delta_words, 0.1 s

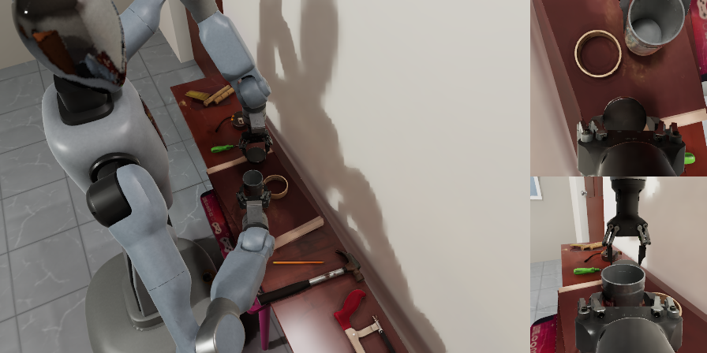R -45 1112 801, -6 35 94, 100 0 6, 66. L -37 1124 941, 0 100 0, -99 0 -17, 71. Camera 1201, 0 80 60, 100 0 0

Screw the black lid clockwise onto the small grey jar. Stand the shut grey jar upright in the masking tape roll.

R left 22 down 6 away 23 tipaway 0 close 41 L right 0 close 41
